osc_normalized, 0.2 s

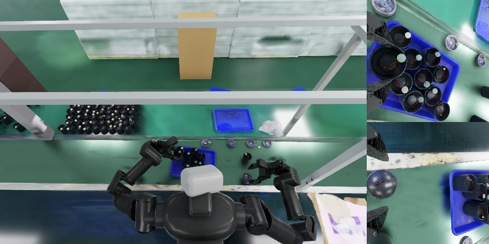R 322 -363 101, 10 55 -83, 99 -17 0, 81. L 457 127 143, 19 -53 -83, -94 -34 0, 62. Camera -143 42 1420, 57 3 -82, 2 -100 -3

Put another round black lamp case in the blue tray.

[0.002, -0.001, -0.002, 0.000, 0.000, 0.000, -0.77, 0.000, 0.004, -0.003, 0.001, 0.004, 0.001, 0.56]
